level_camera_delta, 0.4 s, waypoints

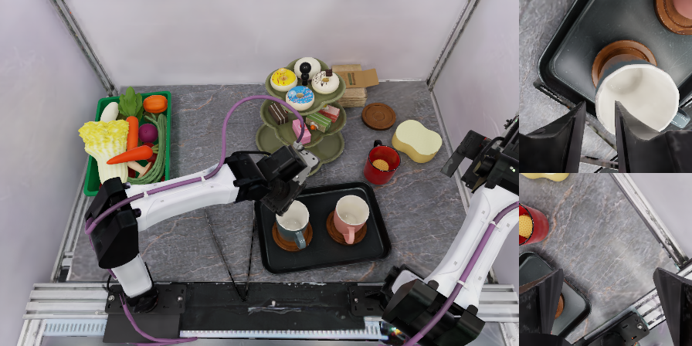R 435 687 367, 39 75 53, 80 1 -60, 92. L 20 802 379, 36 87 34, 70 -1 -71, 28. Camera 940, -4 86 50, 100 5 0

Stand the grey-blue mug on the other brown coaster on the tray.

R499500501500499500499 L462429502499499502501
